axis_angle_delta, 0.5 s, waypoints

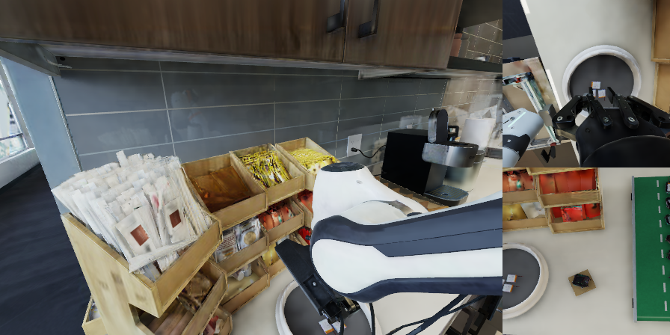R 367 189 72, 1 0 -100, 98 -20 1, 39. Camera 167 491 528, 81 -49 -32, -53 -85 -4

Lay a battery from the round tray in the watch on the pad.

position: -0.2 0.1 -3.9; rotation: 0.96 0.09 -0.26 2.5; gripper: 3.9
